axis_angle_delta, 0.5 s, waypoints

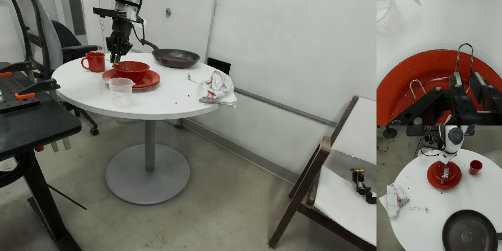R 486 12 108, -39 -9 -92, -21 98 0, 19. Camera 19 -754 353, 69 50 -53, 64 -76 11

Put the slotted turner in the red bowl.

position: -0.4 0.0 -0.9; rotation: 0.33 -0.44 -0.83 1.1; gripper: 3.9
